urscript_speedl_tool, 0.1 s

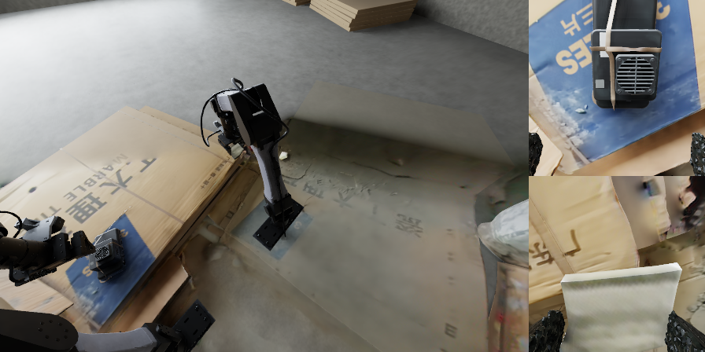R -129 639 570, 3 100 0, 77 -3 63, 63. L -514 545 98, -5 99 11, 87 -1 50, 94. Camera 795, 0 83 55, 100 0 0

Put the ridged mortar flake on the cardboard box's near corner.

speedl(in_tool([0.066, -0.090, 0.001, 0.00, -0.01, -0.32]), a=5) # right
rq_move(193) # right
speedl(in_tool([0.000, 0.000, 0.000, 0.00, 0.00, 0.00]), a=5) # left
rq_move(0) # left
